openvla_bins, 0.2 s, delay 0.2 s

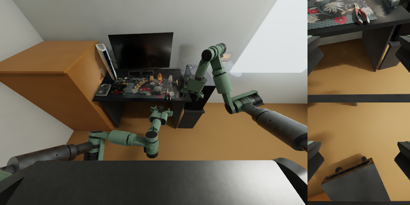R 270 -30 727, 5 58 81, 91 31 -28, 75. L 65 43 722, 23 -31 92, 97 19 -18, 75. Base. Head 0 49. Camera 740, -1 -65 -76

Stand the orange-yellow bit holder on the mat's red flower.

128 128 128 128 128 128 255 128 128 128 128 128 128 255 136 128 128 128 128
